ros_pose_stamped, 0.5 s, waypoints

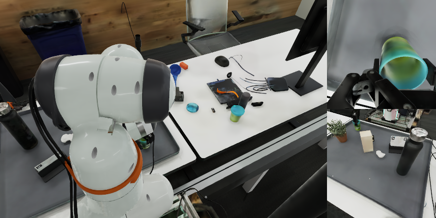R 358 -178 67, 7 -14 -99, 92 40 0, 66. Camera -203 -9 892, 61 -30 -73, -44 -90 0
pose: {position: {x: 0.3582, y: -0.1778, z: 0.0669}, orientation: {x: 0.548, y: 0.833, z: -0.042, w: 0.067}}
gripper: {position: 0.0658}

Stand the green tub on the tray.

pose: {position: {x: 0.3647, y: -0.1923, z: 0.0642}, orientation: {x: 0.567, y: 0.819, z: -0.049, w: 0.070}}
gripper: {position: 0.0252}
